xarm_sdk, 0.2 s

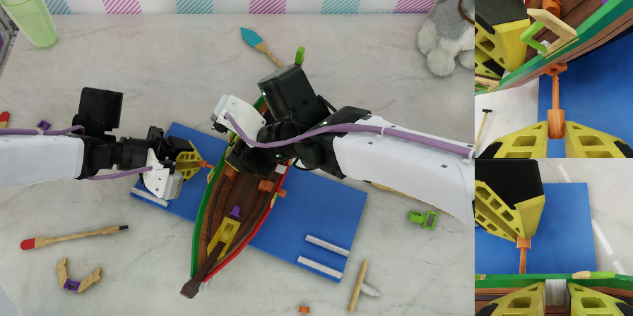R 349 27 93, 26 63 -73, 92 -39 0, 14. L 342 98 65, 11 -89 -45, -65 28 -71, 11. Camera 12 2 714, 46 3 -89, 1 -100 -2
right.set_servo_cartesian([348.6, 26.6, 92.9, -179.7, -42.9, 67.0])
right.set_gripper_position(124)
left.set_servo_cartesian([341.6, 97.6, 65.3, -122.4, -32.8, -154.0])
left.set_gripper_position(100)

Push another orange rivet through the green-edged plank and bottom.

right.set_servo_cartesian([348.5, 26.6, 92.8, -179.8, -42.9, 67.1])
right.set_gripper_position(0)
left.set_servo_cartesian([341.6, 94.4, 66.8, -122.0, -33.1, -154.6])
left.set_gripper_position(0)
